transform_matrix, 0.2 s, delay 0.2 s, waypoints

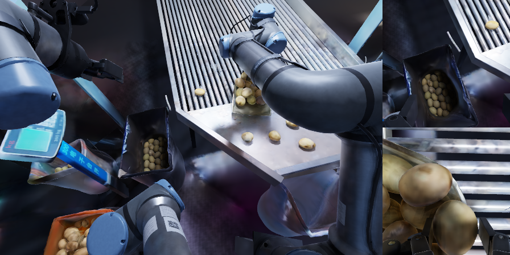R 774 -122 78, 0 1 -100, 93 37 0, 51. L 370 306 418, 46 -2 -89, -1 -100 2, 87. Camera 67 -1 755, 47 14 -87, 16 -98 -7
right matrix: -0.375 0.927 0.002 0.774 0.927 0.375 0.007 -0.122 0.006 0.004 -1.000 0.078; gripper: 0.051
left matrix: 0.887 -0.005 0.462 0.370 0.005 -1.000 -0.021 0.306 0.462 0.021 -0.887 0.418; gripper: 0.087

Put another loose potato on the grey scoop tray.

right matrix: -0.380 0.925 0.000 0.774 0.925 0.380 -0.002 -0.122 -0.002 -0.001 -1.000 0.103; gripper: 0.058
left gripper: 0.088
